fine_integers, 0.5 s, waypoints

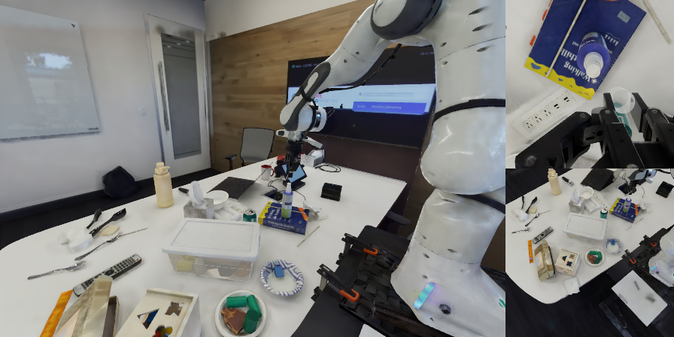R 533 -239 293, 8 1 -100, -76 65 -5, 23. Camera 85 557 621, 61 -72 -32, -76 -65 3
53262,-23858,29274,-12916,27831,-357,2260

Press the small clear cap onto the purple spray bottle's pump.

53523,-26548,28135,-13227,27843,-113,29
